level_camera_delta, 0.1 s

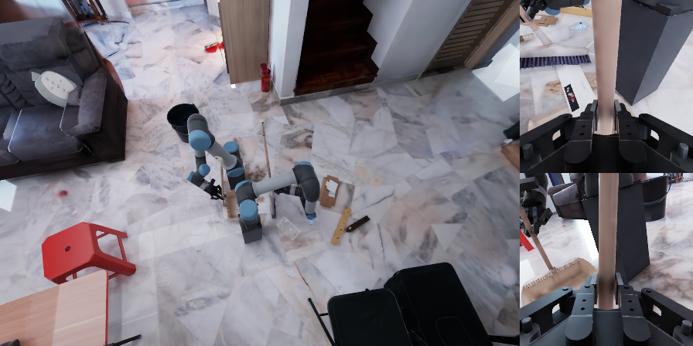R 99 1697 876, -91 25 32, 38 26 88, 18. L -281 1664 770, 76 58 -31, -33 -7 -94, 17. Camera 1918, 0 86 51, 100 0 0

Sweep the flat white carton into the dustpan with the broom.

R479500499500500500482 L500500500500500500483
